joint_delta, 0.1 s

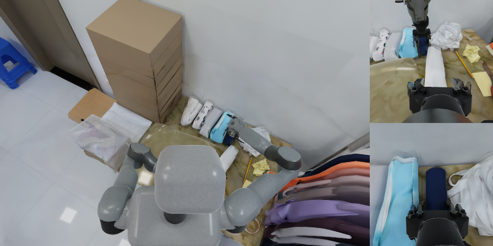R joints 9 36 -70 78 137 -14 48, 593 -378 16, 36 -14 -92, -48 -88 -5, 53. L joints 5 -90 76 -107 -96 12 -79, 296 -248 122, 57 -44 -69, -63 -78 -2, 80. Camera -103 -16 1359, 50 -2 -87, 0 -100 2

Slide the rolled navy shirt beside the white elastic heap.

R500500500500500500500459 L528505492505515504499501
